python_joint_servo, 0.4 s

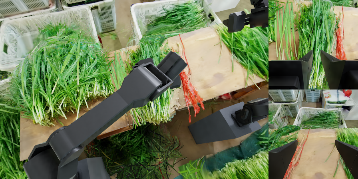R joints -1 69 74 -45 0 0, 349 -408 277, 76 -1 -65, -1 -100 0, 86. L joints -67 111 104 -56 -18 -57, 233 -12 181, 46 -28 -84, -15 -96 24, 17. Camera 19 134 656, 40 -14 -91, -32 -95 0
right.servo_j([-0.025, 1.212, 1.287, -0.783, -0.006, -0.008])
right.gripper.move(0.086)
left.servo_j([-1.166, 1.937, 1.822, -0.977, -0.309, -0.999])
left.gripper.move(0.017)

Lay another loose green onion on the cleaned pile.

left.servo_j([-0.886, 1.685, 1.577, -0.975, -0.222, -0.600])
left.gripper.move(0.022)
